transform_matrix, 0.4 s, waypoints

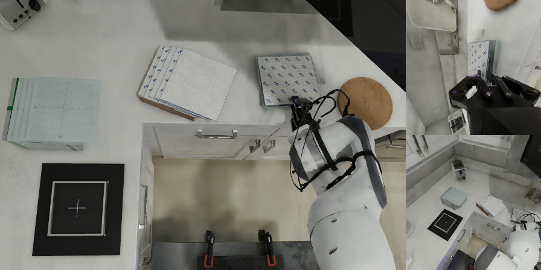R 623 -156 61, 86 3 -50, -50 -3 -86, 22. Camera 299 193 990, 23 -7 -97, -2 -100 6
matrix: 0.045 -0.502 0.864 0.623 -0.999 -0.031 0.034 -0.156 0.010 -0.864 -0.503 0.061; gripper: 0.022

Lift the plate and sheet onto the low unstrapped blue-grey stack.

matrix: 0.029 -0.645 0.764 0.628 -1.000 -0.020 0.021 -0.160 0.002 -0.764 -0.645 0.050
